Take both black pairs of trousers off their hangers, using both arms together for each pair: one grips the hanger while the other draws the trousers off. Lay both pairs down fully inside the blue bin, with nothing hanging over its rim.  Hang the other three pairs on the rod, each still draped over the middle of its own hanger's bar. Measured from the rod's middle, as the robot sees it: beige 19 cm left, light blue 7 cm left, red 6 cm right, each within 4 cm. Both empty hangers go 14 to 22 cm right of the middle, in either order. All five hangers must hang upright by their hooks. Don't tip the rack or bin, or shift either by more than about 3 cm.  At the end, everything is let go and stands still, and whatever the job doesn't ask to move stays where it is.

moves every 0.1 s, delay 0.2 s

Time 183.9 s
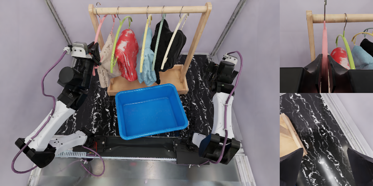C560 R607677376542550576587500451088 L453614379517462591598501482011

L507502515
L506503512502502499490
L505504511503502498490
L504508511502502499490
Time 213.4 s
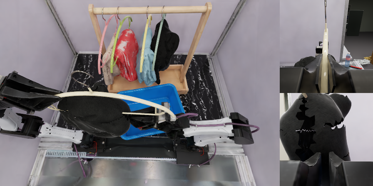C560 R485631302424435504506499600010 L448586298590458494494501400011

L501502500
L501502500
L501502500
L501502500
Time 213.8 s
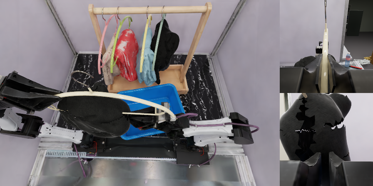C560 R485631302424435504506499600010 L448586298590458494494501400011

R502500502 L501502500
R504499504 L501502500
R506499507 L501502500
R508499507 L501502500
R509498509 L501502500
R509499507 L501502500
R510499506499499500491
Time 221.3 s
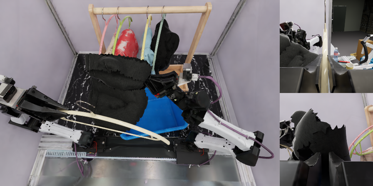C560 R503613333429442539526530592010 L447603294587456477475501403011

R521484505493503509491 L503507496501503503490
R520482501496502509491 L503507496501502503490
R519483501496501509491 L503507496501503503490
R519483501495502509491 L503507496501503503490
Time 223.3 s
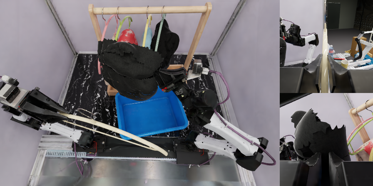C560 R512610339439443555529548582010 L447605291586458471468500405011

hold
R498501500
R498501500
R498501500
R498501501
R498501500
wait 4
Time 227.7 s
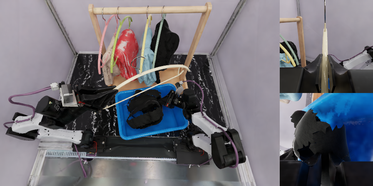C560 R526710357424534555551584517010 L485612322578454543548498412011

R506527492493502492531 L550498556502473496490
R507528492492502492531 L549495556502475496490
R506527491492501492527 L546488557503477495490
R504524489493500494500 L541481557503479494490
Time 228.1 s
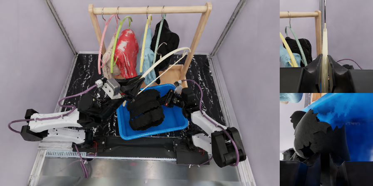C560 R526710358426537557554583516038 L509621339566459563570502429011

R509523488494499489500 L540479557504481494490
R515522488496498484500 L543483558503482496490
R525516487497498478500 L544488560502485498490
R532505489499498474500 L545492561502487500490
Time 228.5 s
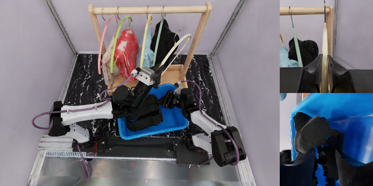C560 R528717355430547555561578511039 L527621358551457574583502444011

R536482494501495475500 L537492557502491500490
R538470495501494475500 L531491551501494501490
R536454497501494481500 L520491538501496502490
R533444496502495487500 L513488528501498501490
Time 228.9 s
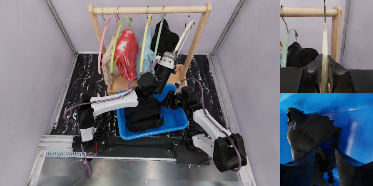C560 R534714355439559554575564515039 L540621374542456579588500453011

R540442492504504491500 L508491514
R545443487506511494500 L506493506
R553452477507519494500 L505496501501503502490
R560458473508526492500 L505496500501503502490
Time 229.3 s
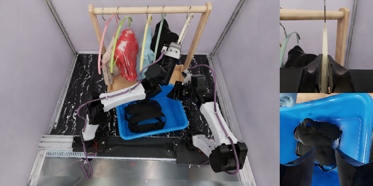C560 R547692358450561561584551518039 L543619383537455581591500458011

R558467472508528491500 L505496500501503502490
R554474473507528491500 L504496500
R539482478505522494500 L502496500
R528486484504516496500 L502499501
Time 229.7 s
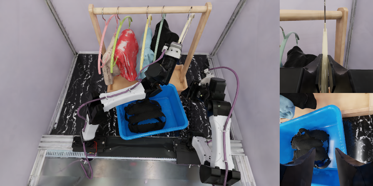C560 R565678351475555580591542500039 L544618383540455580590501456011

R515492491502509498500 L501501501
R508496496500505500500 L501502501
R503499498
R502498498
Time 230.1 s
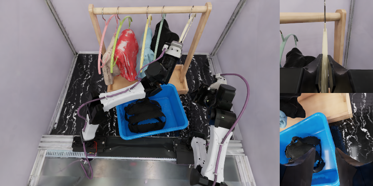C560 R571674347487551585592538490039 L545618383541456580589502455011

R502498499
R502497499
R502497500
R501497500
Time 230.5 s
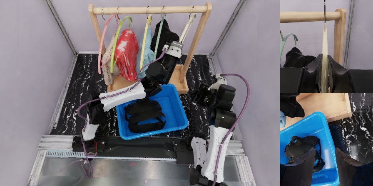C560 R571675347488552584592538490039 L545618383541456580589502455011

hold
hold
hold
hold
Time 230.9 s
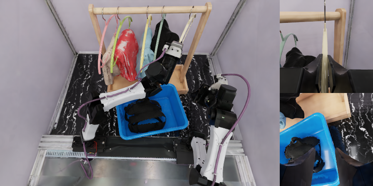C560 R571674347489552585592538489039 L545618383541456580589502455011

L502500505
L506500509498501500490
L508499514
L509499518
L509500518499501501490
L511502518
L511506515
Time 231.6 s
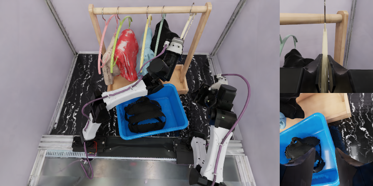C560 R571674347489552585592539489039 L546616388539455580590499456011

L510508513500502502490
L509510510
L507510512
L505510513
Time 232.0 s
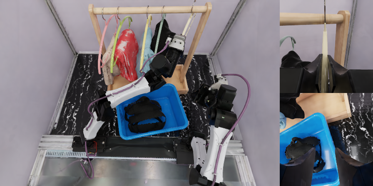C560 R571674347489552585592539489039 L549617392539455580590499456011

L503509513500500500490
L500510511
L499509507501499498490
L499510502501500499490
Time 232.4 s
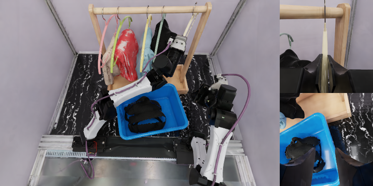C560 R571674347489552585592539489039 L551622396540456580590501456011

L500514500
L500514500
L499508500
L497500499
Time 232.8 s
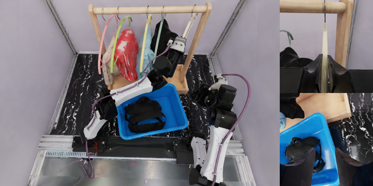C560 R571674347489552585592539489039 L552626396540456580590501456011

L497500499
L497501499500500501529
L497501499500500501529
L497501499500500501527
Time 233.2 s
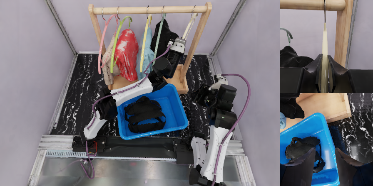C560 R571674347489552585592539489039 L552626396540455580590500455012

L497498499
L496495498
L496492498
L496492498
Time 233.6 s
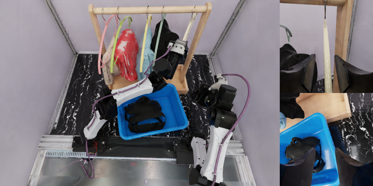C560 R571674347489552585592539489039 L552628397540456580590501456039

L495488495499499501500
L495486492498498503500
L488474480499498502500
L481460468500497500500
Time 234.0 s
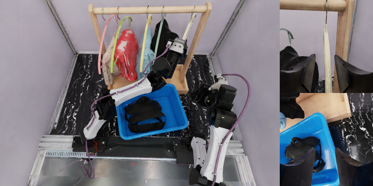C560 R571674347489552585592539489039 L551625396540455580590500455039

L462456459503493497500
L450462452505490495500
L442486464506487497500
L439503480507484497500
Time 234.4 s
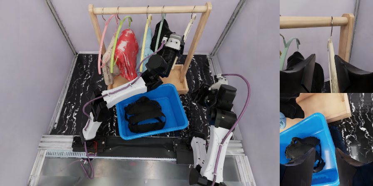C560 R571674347489552585592539489039 L542614389537453580591500458039

L449520501505484500500
L461529513504486501500
L477528523501489503500
L490526526499492503500
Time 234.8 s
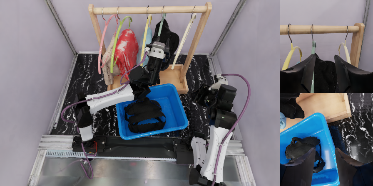C560 R571674347489552585592539489039 L523612382526446580595499469039

L499517517499495503500
L506514510499498502500
L510516507498499503500
L512517507498499504500
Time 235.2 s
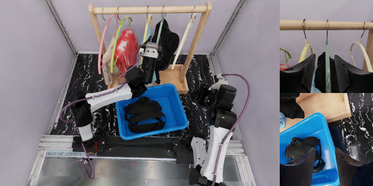C560 R571674347489552585592539489039 L517615387521446581597499475039

L512517507497499504500
L512517507497499504500
L512517507497499504500
L510515506498499504500
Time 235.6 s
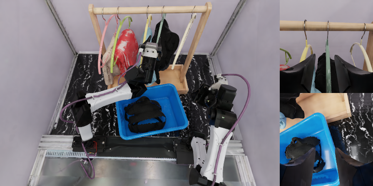C560 R571674347489552585592539489039 L517615387521445581597499475039

L506509504498499503500
L501502501
L498496499
L498495498
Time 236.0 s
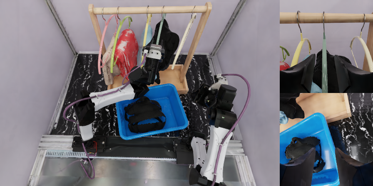C560 R571674347489552585592539489039 L521620389523448582597503475039

L498494498
L498494497
L498493497
L498493497
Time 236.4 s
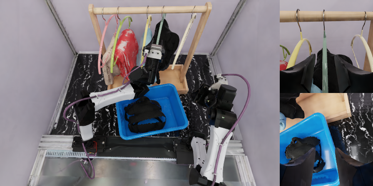C560 R571674347489552585592539489039 L521621389522449583597503476039

L498494498
L498495498
L498497498
L498497499
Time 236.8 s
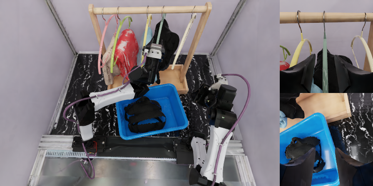C560 R571674347489552585592539489039 L520620389522449583597503476039

L498497499
L498497499
L498497498
L498497499
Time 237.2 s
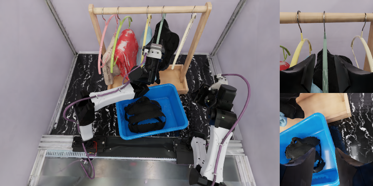C560 R571674347489552585592539489039 L520620389522449583597503476039

L498498499
hold
hold
L501502500
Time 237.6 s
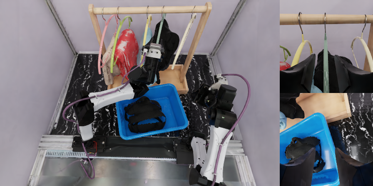C560 R571674347489552585592539489039 L520619389522448583597502476039

L501502500
L501502500
L501502501
L501502501
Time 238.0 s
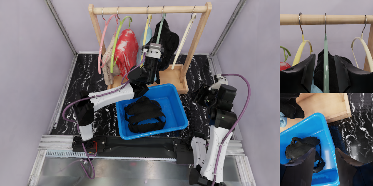C560 R571674347489552585592539489039 L520619388522448583597502476039

L501502501
L502502500
L502502500
L501502500
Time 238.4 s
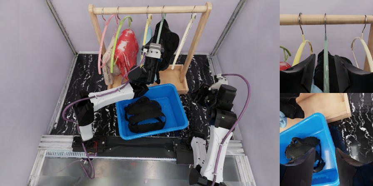C560 R571674347489552585592539489039 L520619388522448583597502476039

L501502501
L501502501
L501502500
L501502500
L501502500
L501502501
L502505505501500499500
L503508508
L506514513502500498500
L509522520
L511529524
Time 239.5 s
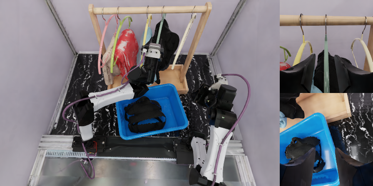C560 R571674347489552585592539489039 L519618388521447582597501476039

L510530525
L508524520500501500500
L506520516
L506518512500501500500
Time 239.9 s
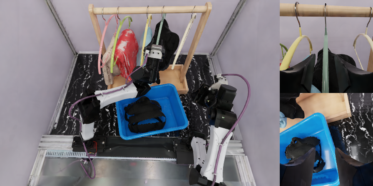C560 R571674347489552585592539489039 L521625395520447583598502478039

L506517511
L506516509
L505514508
L505513507499501501461
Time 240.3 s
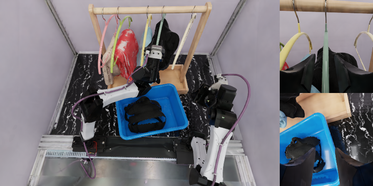C560 R571674347489552585592539489039 L522627396519447582598501478039

L505512507499501501461
L505513507499501501473
L505513507499501501490
L504512507499501501490
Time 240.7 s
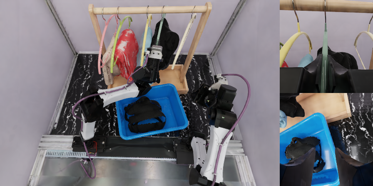C560 R571674347489552585592539489039 L522627396519446582598501478011

L504512506499500502490
L503506504498500503490
L502501503498499504490
L501495498498499504490
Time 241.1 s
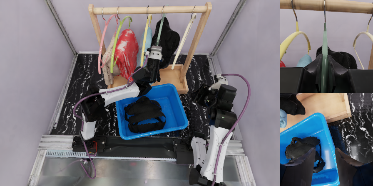C560 R571674347489552585592539489039 L523628397520445581597500476011

L499490494498499504490
L498487490498499503490
L498484485
L497484486
L496485488
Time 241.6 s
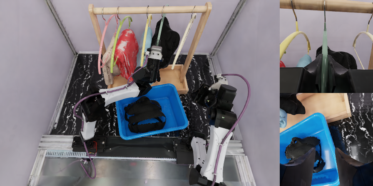C560 R571674347489552585592539489039 L523628397520445581597501476011

L496486489
L496486489
L496486489
L496486489
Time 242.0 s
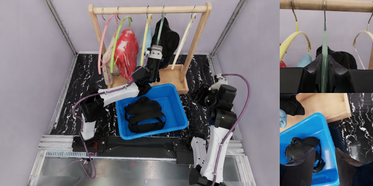C560 R571674347489552585592539489039 L522628397520446582597501477011

L496486490
L497488491
L498489492502500497490
L499490493503501497490
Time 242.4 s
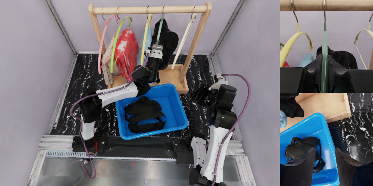C560 R571674347489552585592539489039 L522627396521449583598505478011

L499491495503501496490
L500491496503501497490
L500492496502502497490
L500492497502502497490
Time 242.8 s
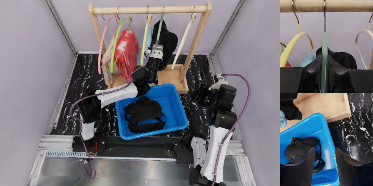C560 R571674347489552585592539489039 L521626395520449584598505479011

L499493498502502497490
L499493498502502497490
L499493498502501497490
L499493498502501497490
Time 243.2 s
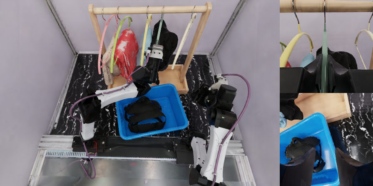C560 R571674347489552585592539489039 L521626395520449584598504479011

L499493498502501498490
L499493498502501498490
L499494499
L499495500
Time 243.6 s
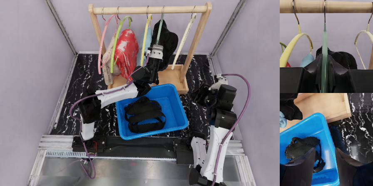C560 R571674347489552585592539489039 L522626394520448583598504479011

L499496500
L499496501
L499496501
L499497501
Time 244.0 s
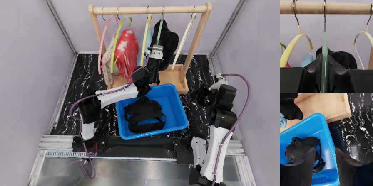C560 R571674347489552585592539489039 L522625394520448583598503478011

L499499502
L499501502
L499501502
L499502502
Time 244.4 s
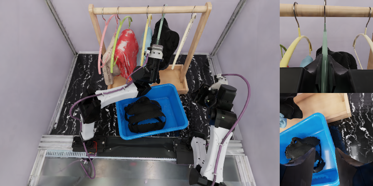C560 R571674347489552585592539489039 L522624394520447582597502478011

L499502502
L500500502
L501498501
L501495500
L501493500
L501497501
L501498501
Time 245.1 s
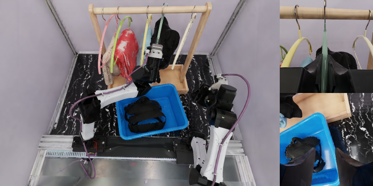C560 R571674347489552585592539489039 L522623393520446582597502477011

L500498501
hold
hold
hold
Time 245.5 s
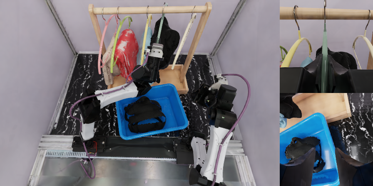C560 R571674347489552585592539489039 L522623394520447582597502477011

hold
hold
hold
hold
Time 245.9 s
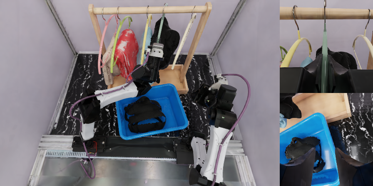C560 R571674347489552585592539489039 L522623394521447582597503477011

hold
L499498495
L498497490499498501490
L496493486
L494490483499498500490
L490489479500497499490
L487492478499496499490
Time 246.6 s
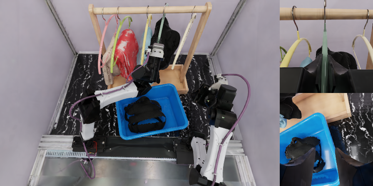C560 R571674347489552585592539489039 L523622392521447582597503477011

L485501475499495500490
L484511472498494501490
L483519460496495504490
L482520450495496505490
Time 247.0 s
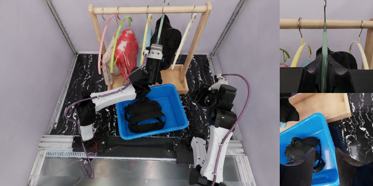C560 R571674347489552585592539489039 L520617384520445581597500477011

L481515439492500507490
L480508433490502508490
L478500433489506510490
L478498435488508513490
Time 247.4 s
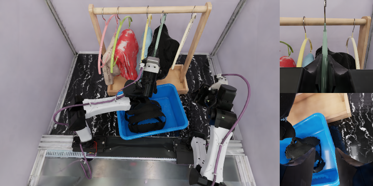C560 R571674347489552585592539489039 L515616365523448582596500472011

L478499440489512516490
L481503444490515519490
L480508449494519522490
L479511452496523522490
